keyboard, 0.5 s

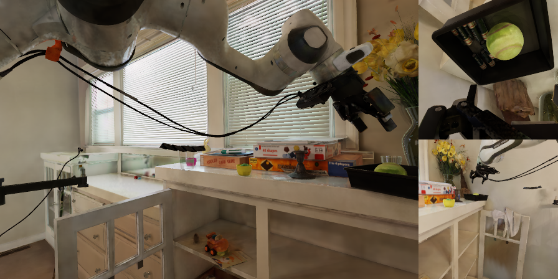R 416 -5 528, 58 81 -1, 3 0 100, 87. Camera 143, 0 1 100, 100 3 0

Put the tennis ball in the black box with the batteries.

-
